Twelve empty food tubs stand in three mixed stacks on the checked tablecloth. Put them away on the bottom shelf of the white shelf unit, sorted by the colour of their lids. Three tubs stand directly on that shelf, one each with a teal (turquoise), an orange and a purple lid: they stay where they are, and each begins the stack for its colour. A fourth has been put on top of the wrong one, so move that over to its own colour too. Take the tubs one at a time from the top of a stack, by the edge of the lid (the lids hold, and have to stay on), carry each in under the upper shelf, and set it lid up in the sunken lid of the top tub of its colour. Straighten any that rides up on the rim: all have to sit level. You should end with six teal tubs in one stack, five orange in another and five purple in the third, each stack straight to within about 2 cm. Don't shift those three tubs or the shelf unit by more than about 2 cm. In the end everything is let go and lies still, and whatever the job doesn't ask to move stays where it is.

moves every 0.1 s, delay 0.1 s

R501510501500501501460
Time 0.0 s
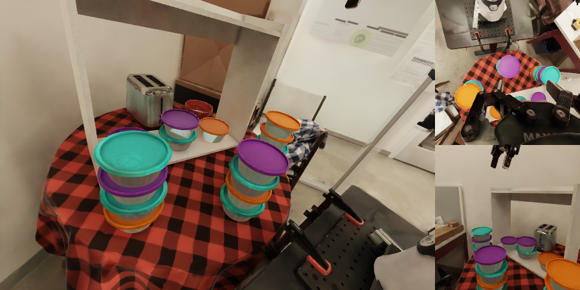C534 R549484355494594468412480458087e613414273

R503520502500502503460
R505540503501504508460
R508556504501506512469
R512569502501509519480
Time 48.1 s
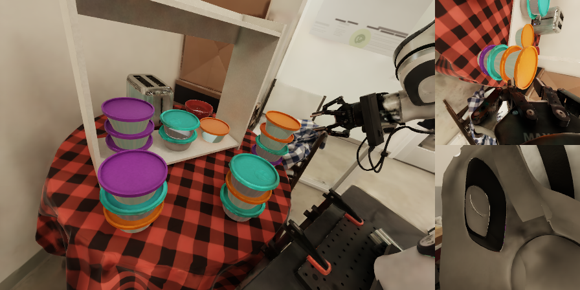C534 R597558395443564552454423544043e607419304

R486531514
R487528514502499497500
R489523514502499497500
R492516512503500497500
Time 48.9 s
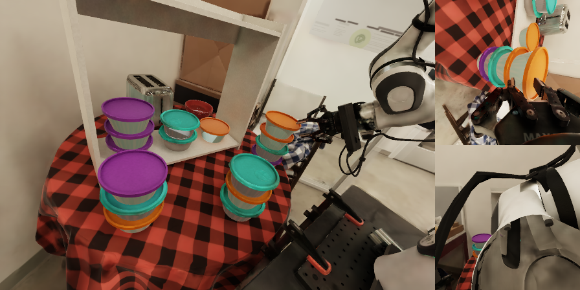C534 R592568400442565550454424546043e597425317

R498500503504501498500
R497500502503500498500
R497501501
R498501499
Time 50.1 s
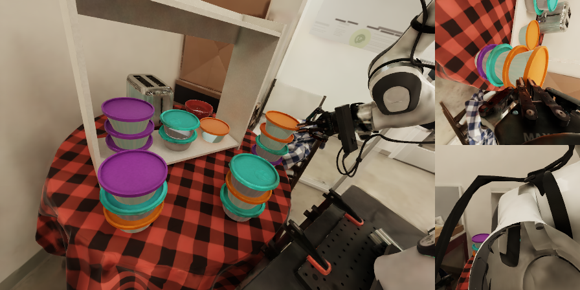C534 R591569401444564553453423543011e597425317

R500500498499500500489
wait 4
R500494499
R500488499
R500480499
R499472500
R498473501
R496476502502500503490
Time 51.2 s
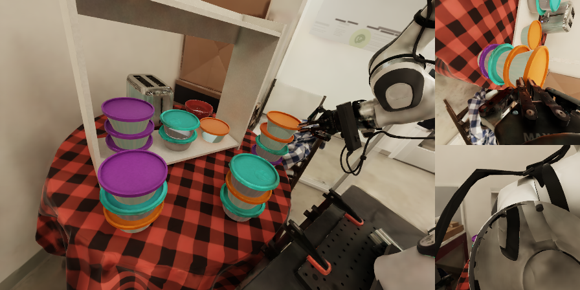C534 R592567400446566551451425545011e598424315

R496482502502500504490
R497487501501500504490
R497490502501500503490
R498490503501500503490
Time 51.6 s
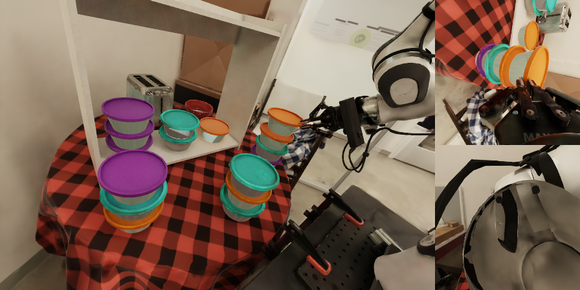C534 R592564400445566552451425544010e600422312

R498490503501500503490
R498492503
R498495502
R498498500
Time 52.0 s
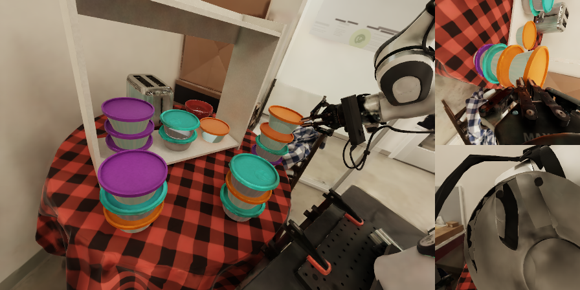C534 R592562401445565552452424544010e601421310

R498500499
R499501499
hold
hold
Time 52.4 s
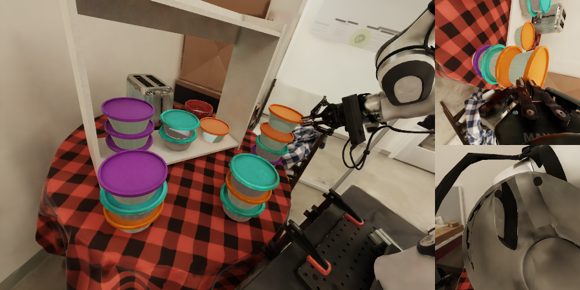C534 R591561401444564552453423544010e601421310

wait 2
R490499497
R479497493500498500490
R459493485500495500490
R443490479501493499490
R434490478501492499490
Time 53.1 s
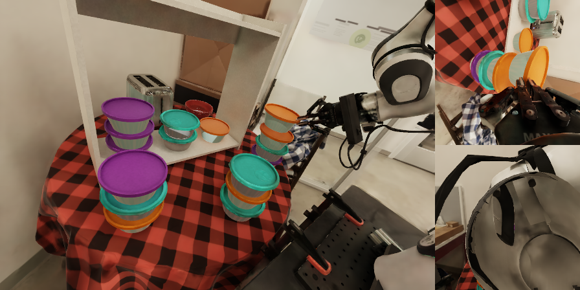C534 R585561398441563549452423542010e600420309

R430491479501492498490
R435499489501493498490
R440507499501495498490
R444520517501497497490
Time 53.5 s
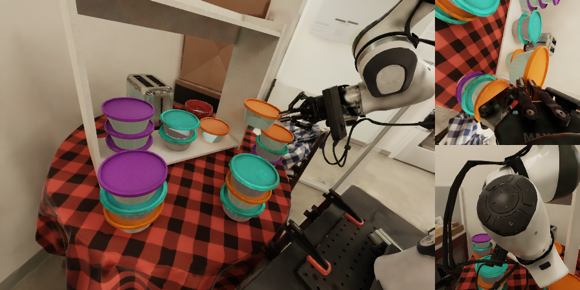C534 R563558392435562543449422537010e598419305

R445532533502499496490
R448543546501501495490
R451551553501503495490
R458553553501504495490
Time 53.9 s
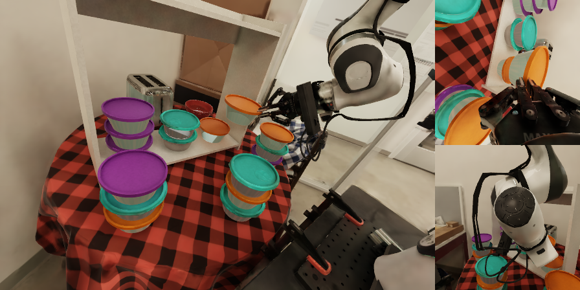C534 R547561398433561542449421535010e588423310

R464551552500505496490
R471545547500506497490
R475539543499506498490
R479534538499506498490
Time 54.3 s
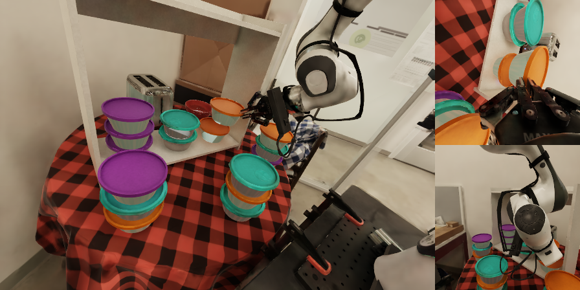C534 R537571411435563544448422535010e576433320

R482530534499505499490
R485529529499505498490
R488528524499505498490
R493529516499505498490
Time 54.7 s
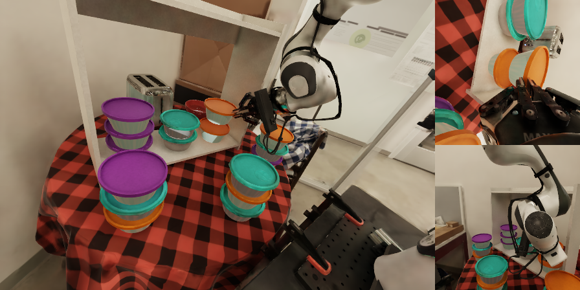C534 R532576419436562545449422536010e570441325

R496530510499504498490
R499530505499504499490
R499528503499504499490
R499525502500503499490
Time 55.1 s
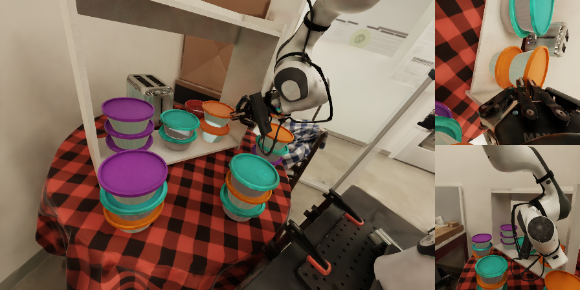C534 R531581422437563545448423537010e567445328

R499523502
R498519502
R498515502
R497513502
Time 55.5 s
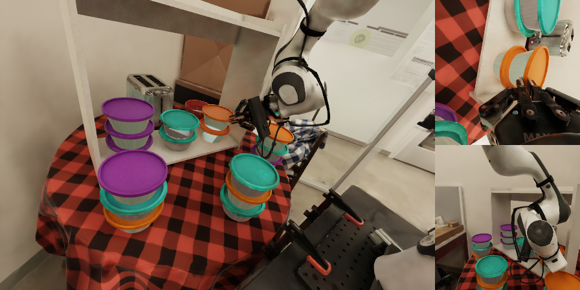C534 R531585421438564545448423538010e566447329

R497511502
R497511502
R497511502
R498511501501501500533
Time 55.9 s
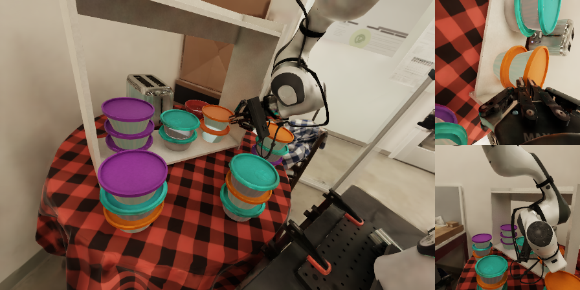C534 R531585422438564546449423538010e566447329

R500508502501501500533
R502504502501501500532
R502502501500500500523
R502501499500500499513
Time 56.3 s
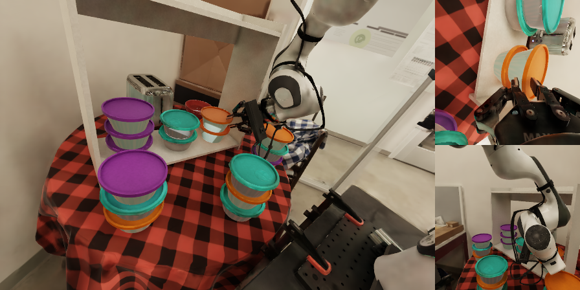C534 R531587422438563547450422538035e565449331

R500501498
R500501497
R500501497
R501501498
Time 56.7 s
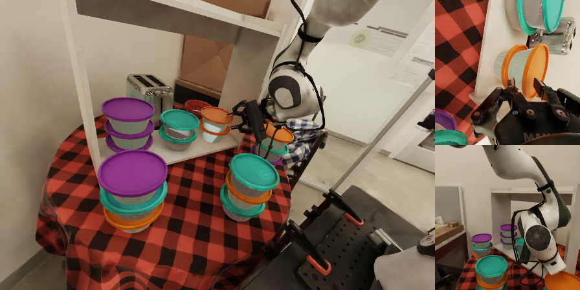C534 R531587422438563547449422538043e566449331

R501501498
R501501498
R501501498
hold
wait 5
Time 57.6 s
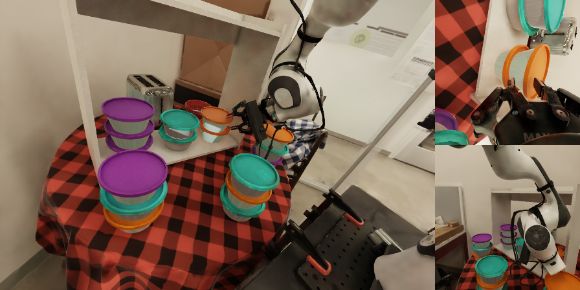C534 R531588422439564547449423538043e566449331

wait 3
R505494496
R509488491
R505484481500498501500
R499479473500497501500
R487473456500492502500
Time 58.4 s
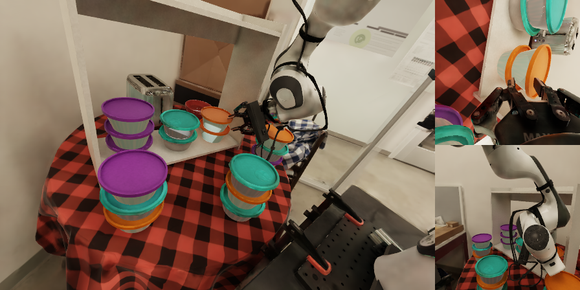C534 R532588420439564547448424538043e566447329

R478469442500489502500
R469467429500483502500
R464465420500479503500
R461466416500476503500
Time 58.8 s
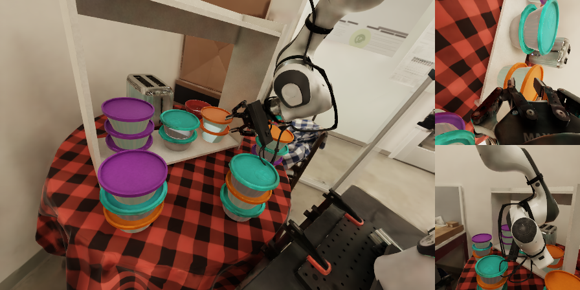C534 R527583406436565540444424533043e567440323

R461467415500474504500
R462470414500473504500
R462473415500472504500
R463477414500472504500
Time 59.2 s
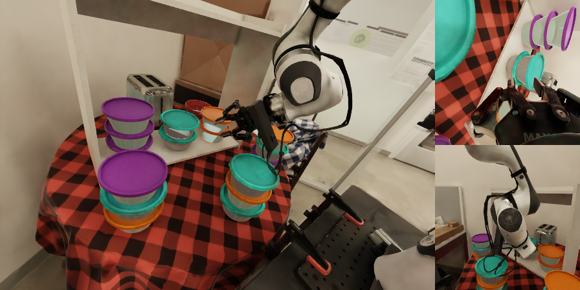C534 R515576382428565523438424519043e570432314

R464480414500473504500
R466483416500475504500
R468486418500477504500
R472488427500481504500
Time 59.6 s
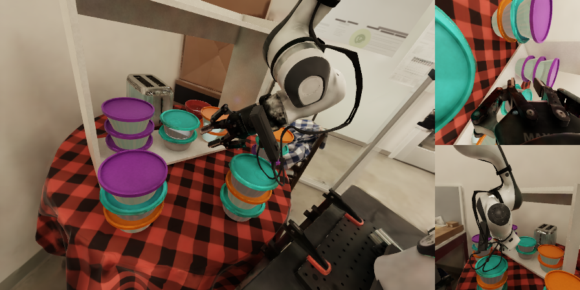C534 R504573358424564504436423504043e572428307

R476490435500484504500
R481491447500488503500
R484492457500491503500
R486492467500494503500
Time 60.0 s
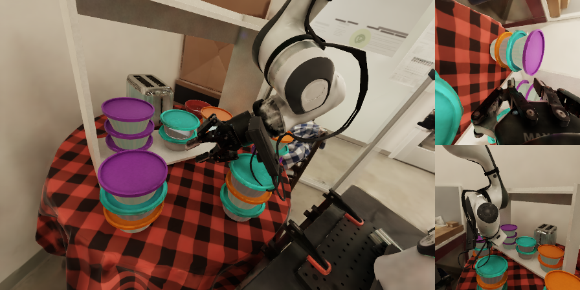C534 R497573339424564492436423494043e571426303

R488492473500496503500
R491492483500498503500
R494492491
R496491497
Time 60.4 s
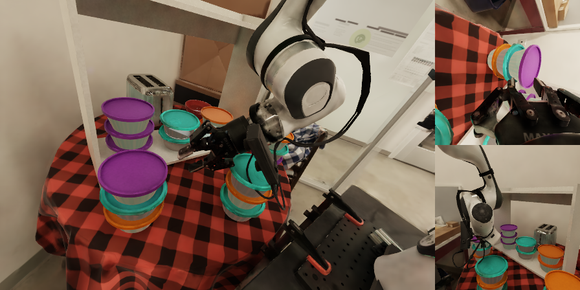C534 R494573331424564488437423491043e570426301

R497491500500501503500
R497491500500501503500
R497492499
R498494499
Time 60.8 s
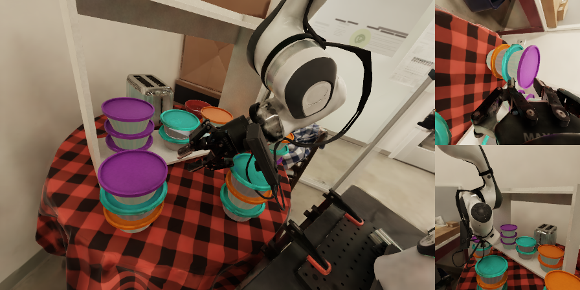C534 R494572331423563488438422491043e571426301

R499496499
hold
hold
hold
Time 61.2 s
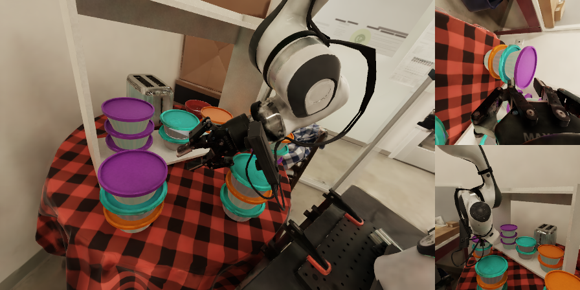C534 R493571330422562488439421491043e572425300

hold
hold
hold
hold
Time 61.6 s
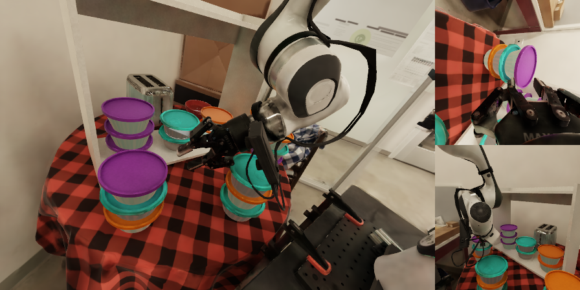C534 R493571330422561488439421491043e572425300

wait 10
R494510500
R489518499
R480526499
R475532498
R478528499
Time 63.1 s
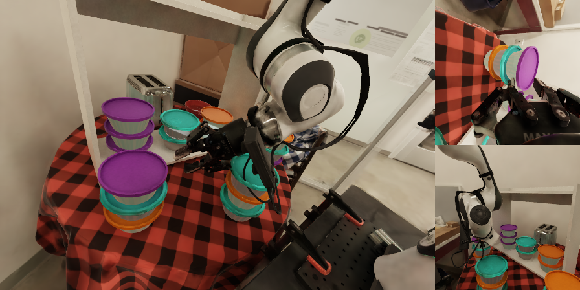C534 R492574330422561488440421491043e569427302

R479524499
R480520500
R483513501
R486509500
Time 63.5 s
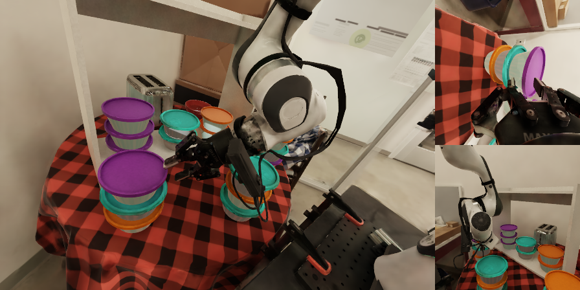C534 R487581329422561488439421492043e562432304

R491505500
R493503500
R495501500
R495501500
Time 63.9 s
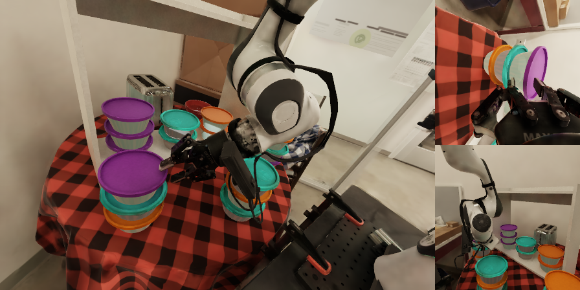C534 R485582329422561488439421492043e560434305

R496501500
R496501500
R496501500
R498501500
R499501501501500499460
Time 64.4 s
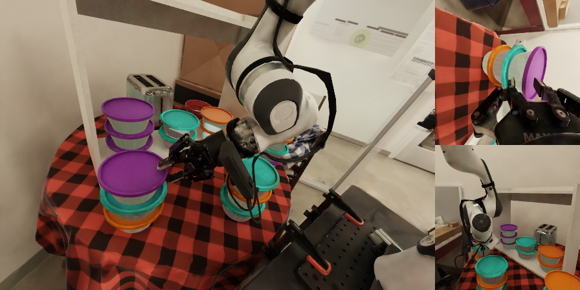C534 R484582329422561488440421491043e560434305

R501501502501500499460
R502501503501501499460
R502501503501501499469
R502500502500500499479
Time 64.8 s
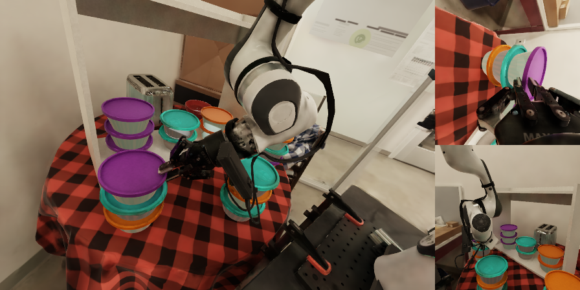C534 R484583329422561488440421491015e559434304

R501500500500500499489
R501500500500500499489
R501500500500500499489
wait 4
R502494500
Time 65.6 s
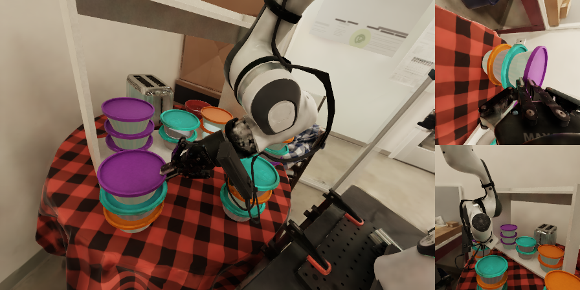C534 R484583329422562489439421491011e559434304

R502489500
R502481500
R501473499
R500474497
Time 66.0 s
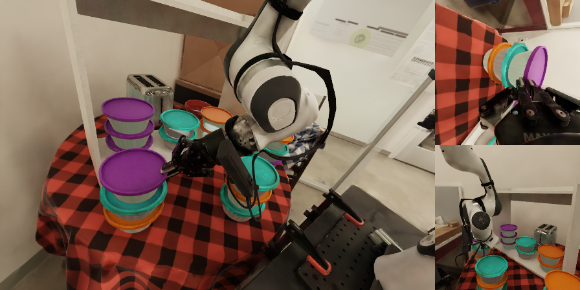C534 R484582330423563490438423490011e560433303

R499477494497499503490
R500481492497499503490
R501486491497499503490
R501488492497499502490
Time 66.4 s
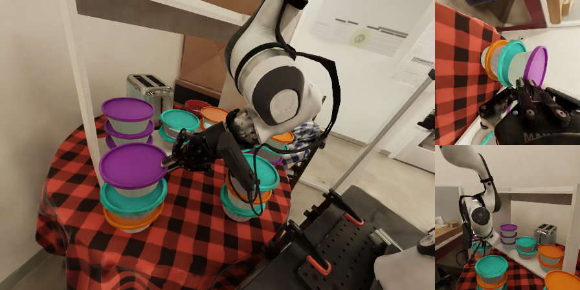C534 R484579331423564491437423489011e562431302

R500488492497499502490
R499488493497499503490
R499490494498499503490
R499493495498499502490
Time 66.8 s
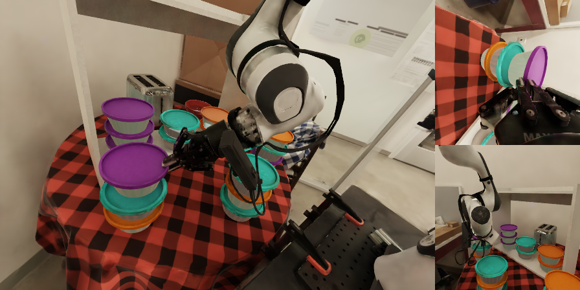C534 R484577330423563490438423490011e564430302

R499497497
hold
R499501501
R499502502
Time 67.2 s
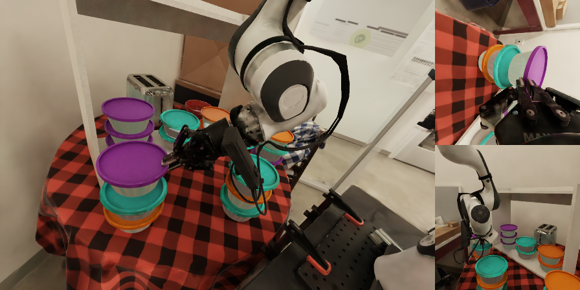C534 R484575329422562488439422491011e565429301

R499502502
R500503502
R500503502
R500503502
R499503502
R499503501
R499503501
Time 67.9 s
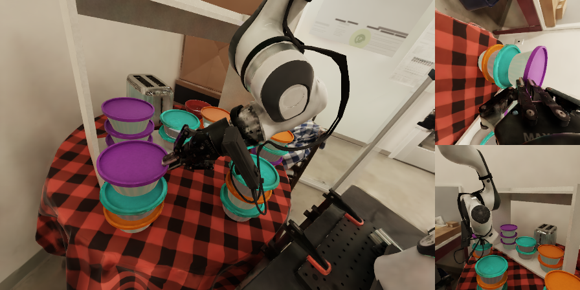C534 R484575329422562488439421491011e565429301

R499502500
R498501500
R498501501
R498500501
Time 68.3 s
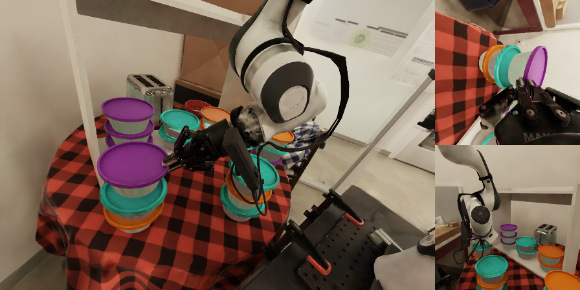C534 R484576329422562488439422491011e565430301

R498500502
hold
hold
hold
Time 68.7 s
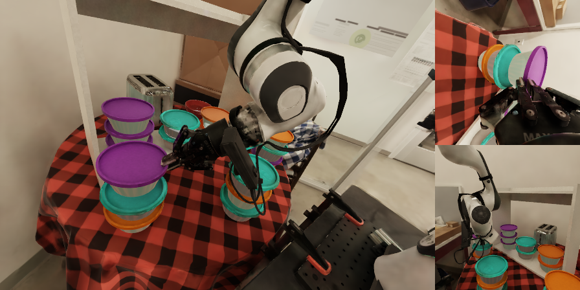C534 R484576329422562488439421491011e565430302

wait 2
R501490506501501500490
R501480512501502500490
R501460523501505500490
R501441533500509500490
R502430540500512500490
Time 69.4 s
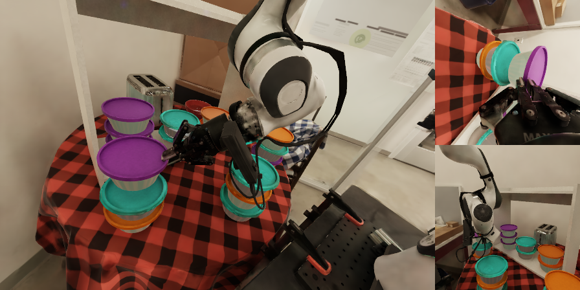C534 R483572333422562489439421492011e567428301

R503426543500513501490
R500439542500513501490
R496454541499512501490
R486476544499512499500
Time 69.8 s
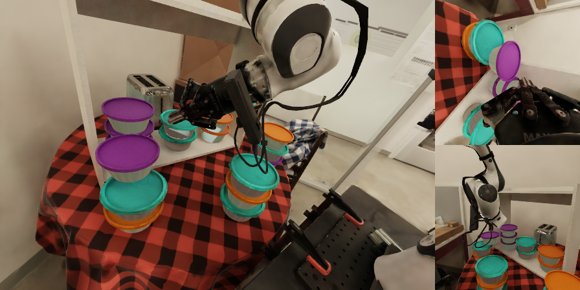C534 R481553346420560499440420498000e577422298

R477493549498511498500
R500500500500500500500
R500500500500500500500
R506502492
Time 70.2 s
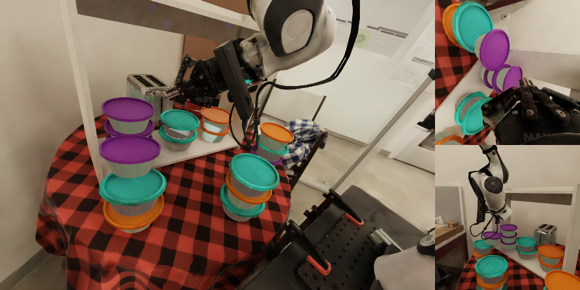C534 R477546356419559504441419502000e578422298

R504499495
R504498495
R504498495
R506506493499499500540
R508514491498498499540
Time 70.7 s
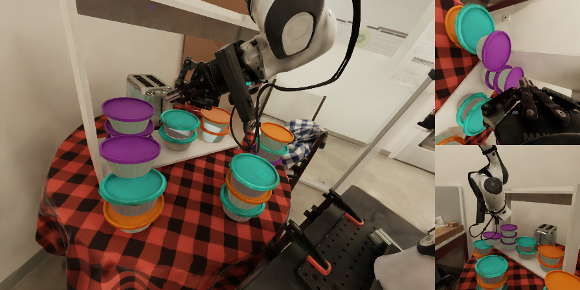C534 R478547355419559504441419502001e578422298

R513528487495496498540
R516541485491494497531
R517548485489493496522
R517549487488493496512
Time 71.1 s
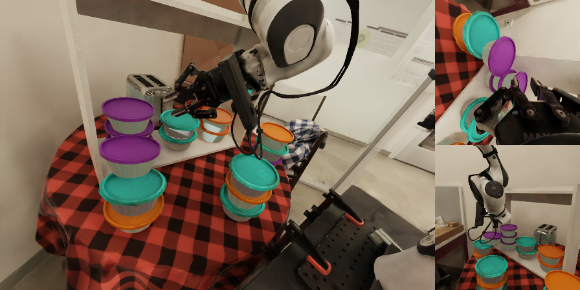C534 R480553352420560498440420502036e576423299

R515543489489495496500
R512537491491496497500
R509530493493497498500
R506525495494498498500
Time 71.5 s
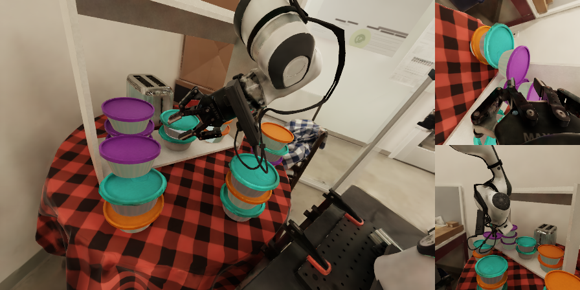C534 R485565348422562488437422505044e571427304

R503517498496499499500
R501511501
R500506502
R500504503
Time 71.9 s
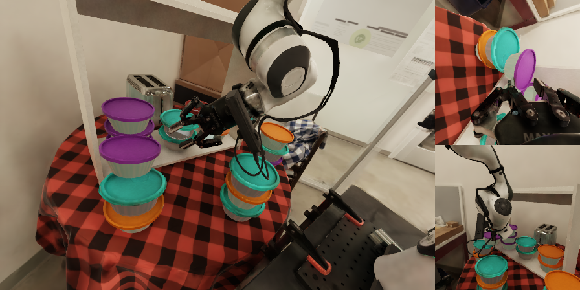C534 R486569346423562484436423507044e569429306

R500503503
R500504502
R500503501
R500503500
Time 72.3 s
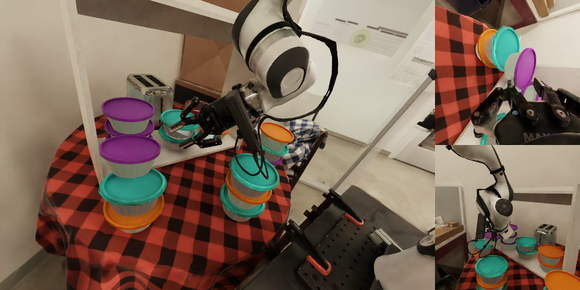C534 R486569347423562484437423507044e569429307

hold
hold
hold
hold
